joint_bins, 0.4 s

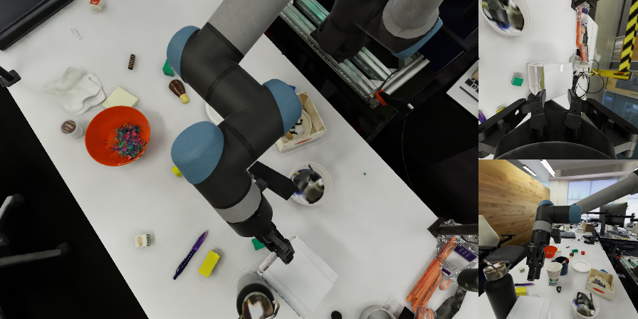R joints -174 -66 91 -114 -50 178, 590 354 218, -8 64 -77, -10 76 64, 44. Camera 646 306 806, -18 -22 -96, -79 61 0

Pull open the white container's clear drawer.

134 137 133 110 128 135 133
